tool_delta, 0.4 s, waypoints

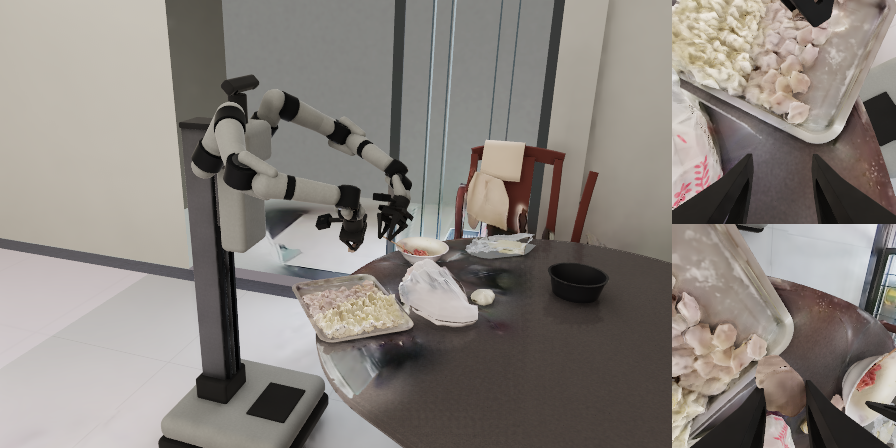R 56 671 1654, 7 87 48, 21 -48 85, 24. L 154 671 1726, -41 74 -54, -71 12 70, 37. Camera 820, 0 34 94, 100 0 0

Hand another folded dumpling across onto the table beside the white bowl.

R473523488489495514499 L516506494517527481501
